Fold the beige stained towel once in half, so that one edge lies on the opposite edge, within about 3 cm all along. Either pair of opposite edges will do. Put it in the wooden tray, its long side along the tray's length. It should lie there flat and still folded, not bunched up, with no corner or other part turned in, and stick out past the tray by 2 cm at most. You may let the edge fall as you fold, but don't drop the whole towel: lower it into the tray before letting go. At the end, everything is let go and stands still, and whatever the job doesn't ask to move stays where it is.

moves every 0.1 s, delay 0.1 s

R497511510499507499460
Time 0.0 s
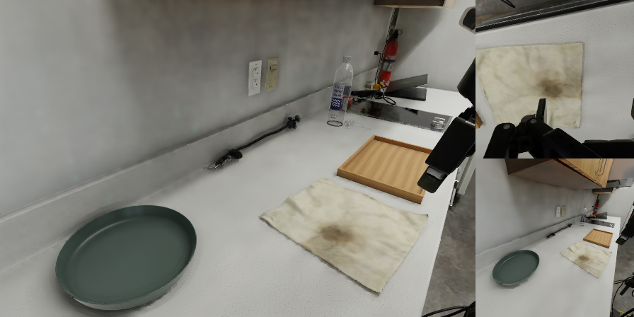C527 R569550337492598519425507435087e678451275

R493522519498513499460
R491525522498514498460
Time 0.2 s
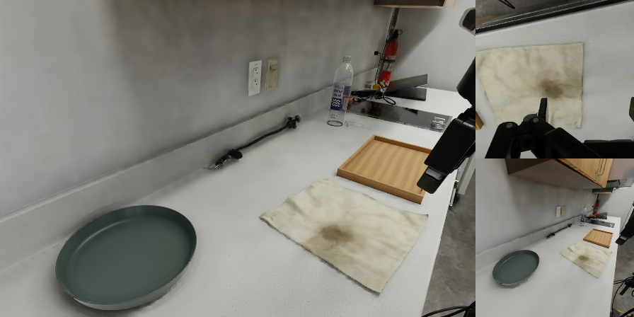C527 R570551338492598519423506437079e677451276

R487530529498517498463
R482531533498519498472
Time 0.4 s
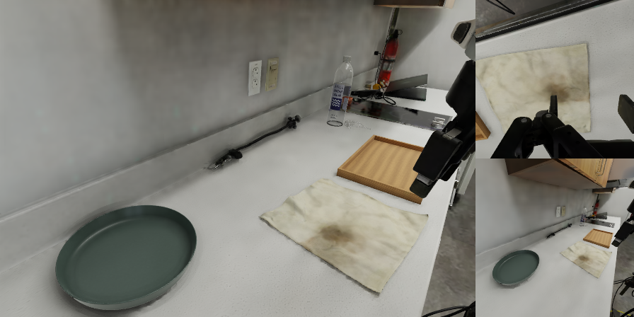C527 R570555340495598518418506443061e673450278

R482526530498517498482
R480526532497518498491
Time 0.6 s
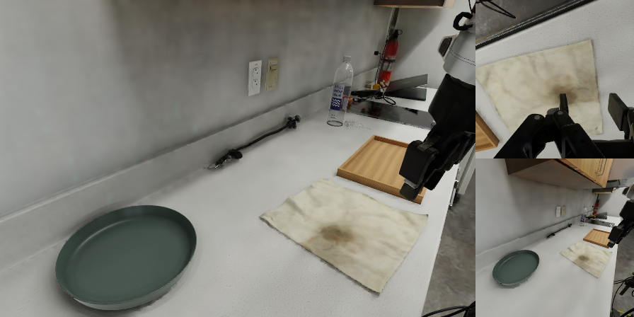C527 R569560344497598517413506451042e667448281

R478527535497519498500
R480523532498517499500
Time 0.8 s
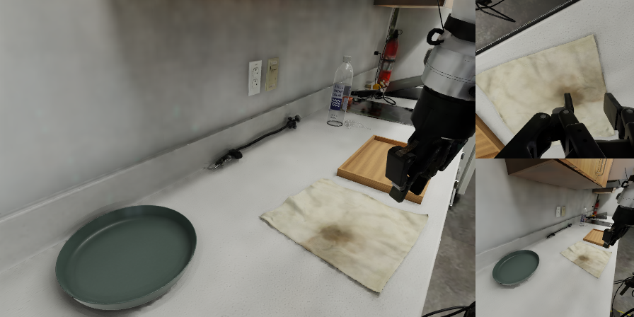C527 R567563348500599516409507459038e661447286

R478525534497518499500
R478527536497519498500
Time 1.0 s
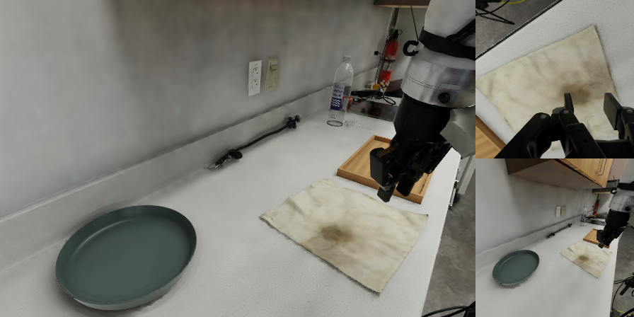C527 R566567353503599515406507467038e656447291

R479523532498516499500
R478524535497518498500
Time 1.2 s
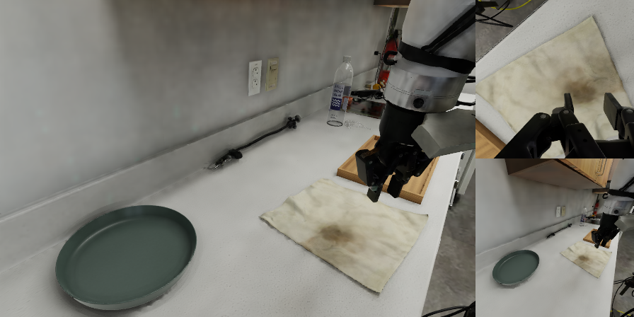C527 R564570357505599513403508476038e651447297

R478525537497519498500
R480521534498517498500
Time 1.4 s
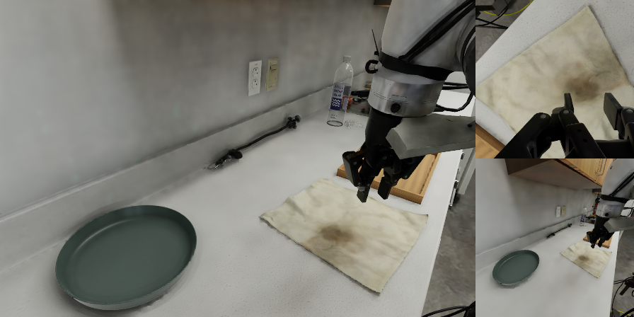C527 R562573360506599512402508482038e648448301

R481522537497518498500
R481522539497520497500
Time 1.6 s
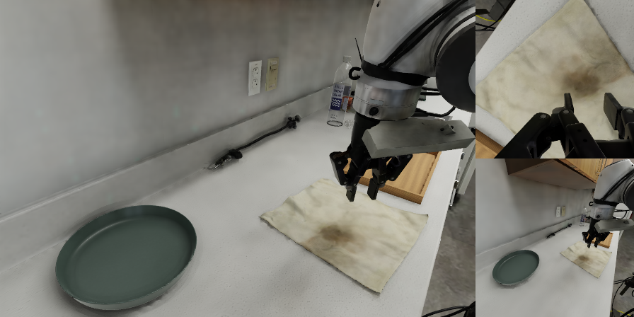C527 R559577366507599510401508493038e643449309

R484518536497517497500
R484519539497518497500
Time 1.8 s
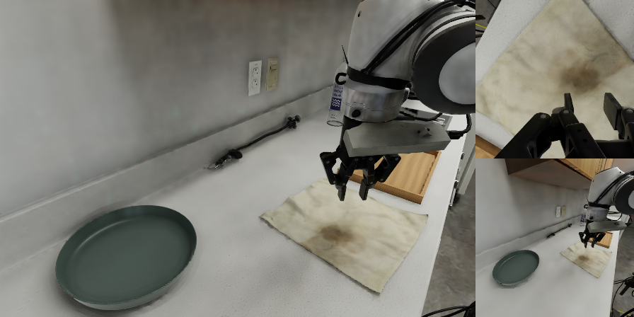C527 R557580370509599507400509502038e639451315

R483520542497520497500
R485517538497517497500
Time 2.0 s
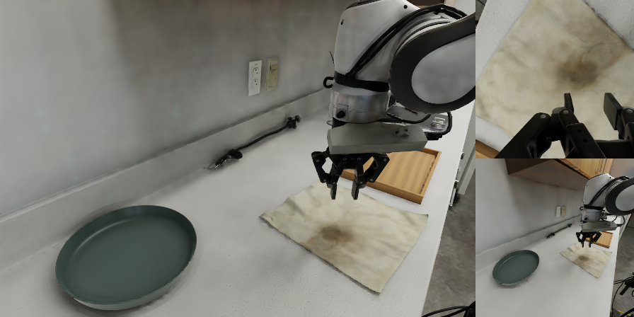C527 R555583375510599505401509511038e636454320

R484518541497518496500
R483518543497520496500
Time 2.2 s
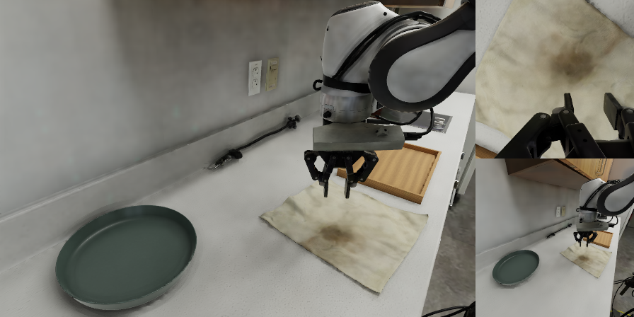C527 R553585380511599502403510520038e633457325

R484515538498517496500
R482516540497518496500
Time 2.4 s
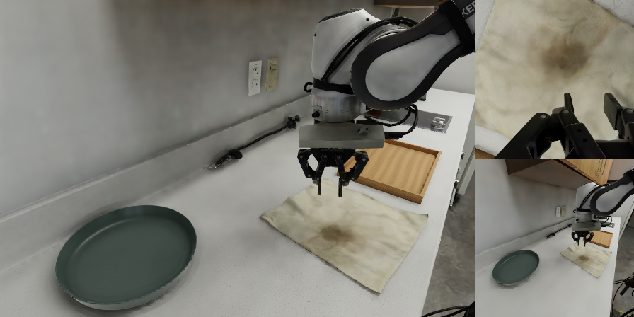C527 R552588385512599499405512529038e630460330

R481517542497520496500
R482514537497517497500
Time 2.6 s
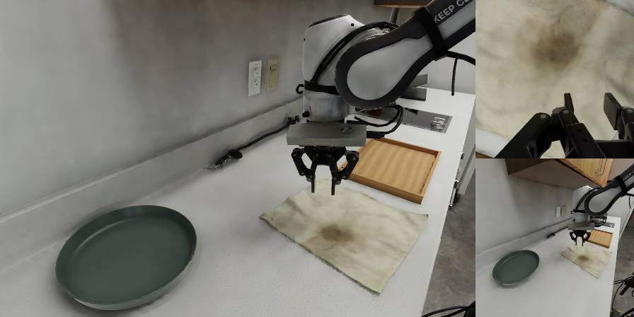C527 R550590391513599497408513537038e627464335

R481515538497518497500
R481514536496518497500
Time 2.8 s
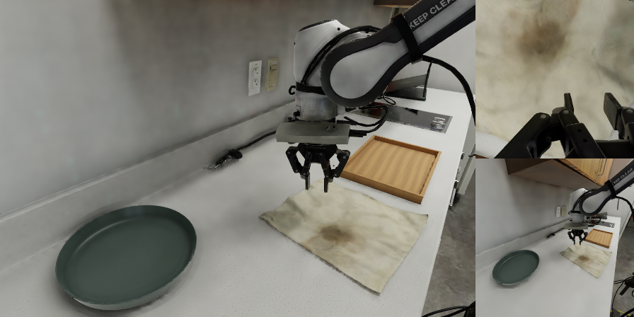C527 R548592396514599495412515545038e625468339

R481512534497518497500
R484508525497513498500
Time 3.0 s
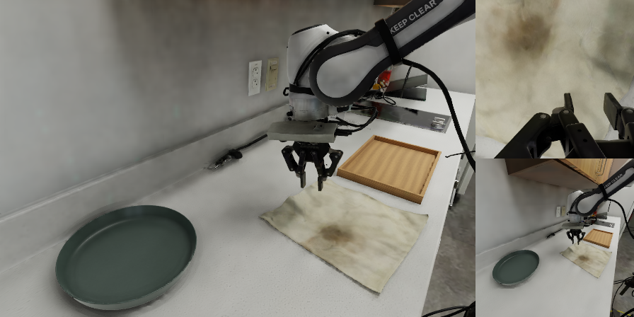C527 R547593400515599493415516550038e623471342

R485507522498511498500
R487505519498510499500
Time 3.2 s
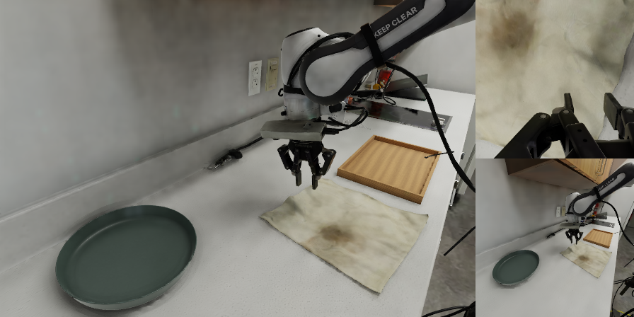C527 R545595405515598491420518557038e620476345

R488503518498509499500
R490503516498508499500
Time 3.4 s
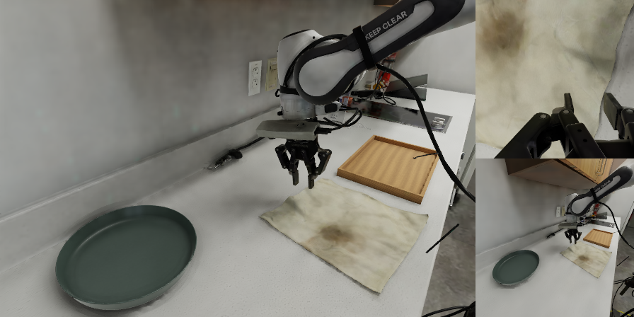C527 R544596407515598489422518560038e619479347

R491502515498508498500
R492502513498507498500
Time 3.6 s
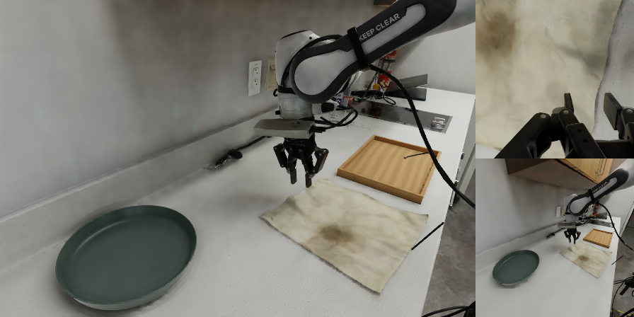C527 R543597409514598488424519563038e618481348

R492502512498506499500
R492502512499506499500
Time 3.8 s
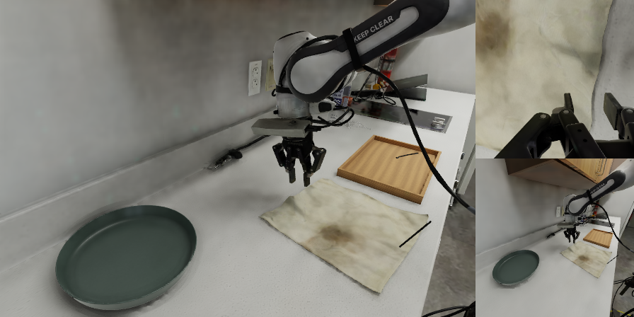C527 R542597411515598487426520565038e617483349

R493502511499506499500
R494501508499505499500
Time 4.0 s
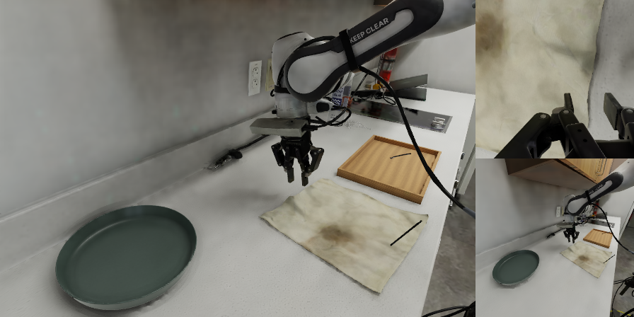C527 R541598412514598487428520566038e616484350

R495500505499503499500
R496499503
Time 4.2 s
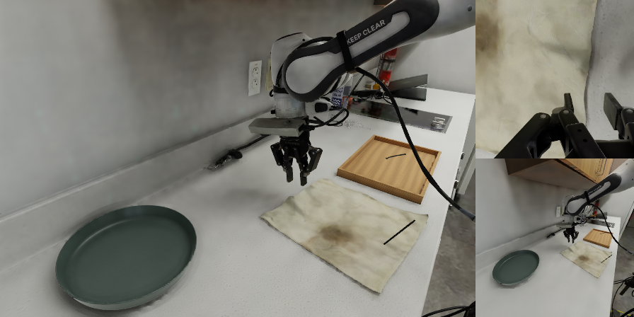C527 R541598413514598486429520568038e616486351

R497498502
R498498502
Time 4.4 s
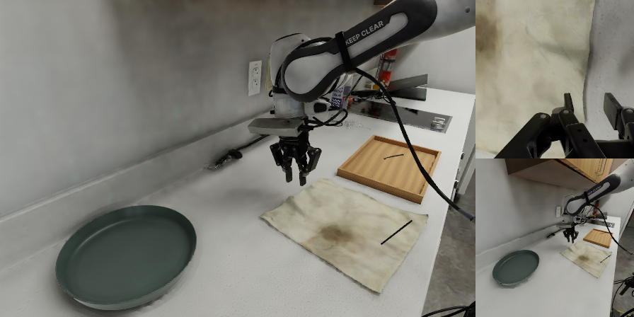C527 R541598414514598486429520568038e616486351

R498498502
R498498502
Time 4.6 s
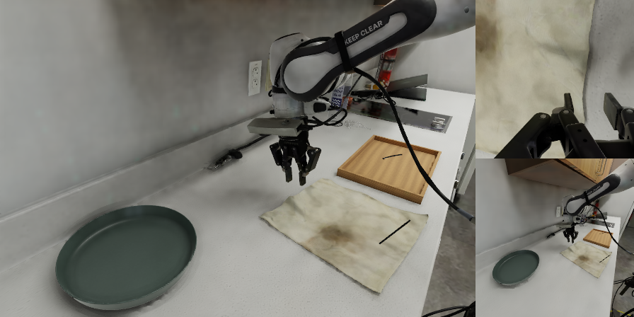C527 R541598414514598486430520568038e615486351

R498499501
hold
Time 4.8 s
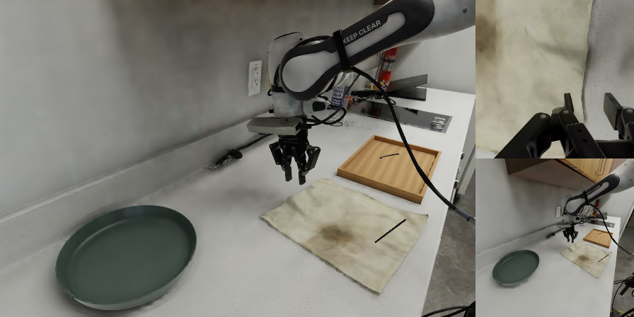C527 R540598414515598485430521568038e615487351

hold
hold
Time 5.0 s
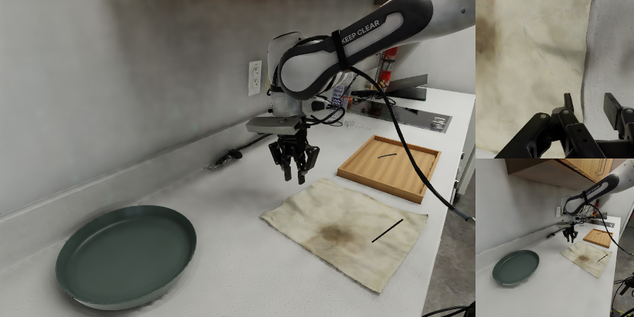C527 R540598414515598485430521569038e615487351

hold
hold
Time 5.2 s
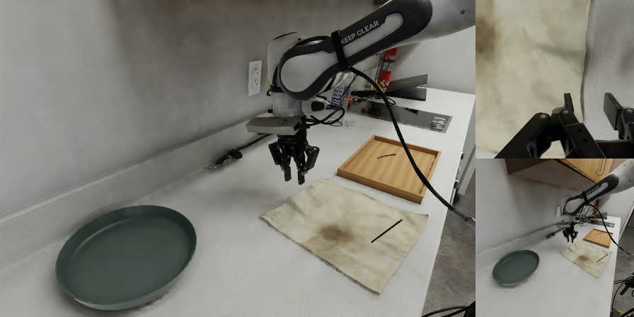C527 R540598414515598485430521569038e614487351

hold
R503507498
R505513496
R506518495
R505519495
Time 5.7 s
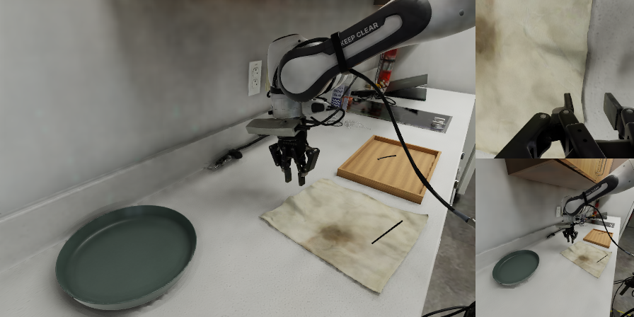C527 R540599414515598485430521569038e614488351

R503515497
R502512498
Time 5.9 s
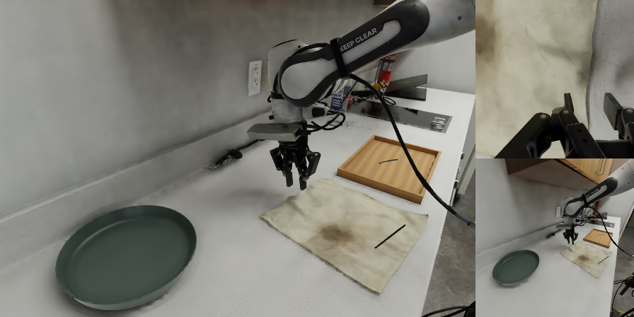C527 R541602413516597484431523568038e614489351

R502510499
R501511499
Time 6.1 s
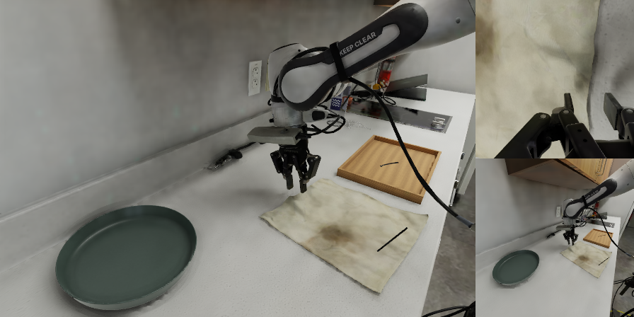C527 R542604413516597484431523568038e614489351

R501510499
R501511498
